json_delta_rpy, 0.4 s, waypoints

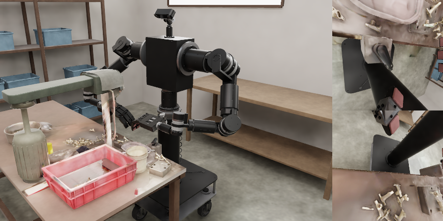R 277 -276 114, -89 42 -16, 43 72 -55, 117, tips -37 84 168, 65 208 225, 63 236 200, 61 254 168. L 255 66 114, -86 -49 -14, -49 73 49, 117, tips -31 -92 164, 50 -216 211, 44 -241 184, 45 -259 152. Base. Camera 1499 1409 924, -67 -66 -34, -70 71 0

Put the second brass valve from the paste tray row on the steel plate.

{"done": true}
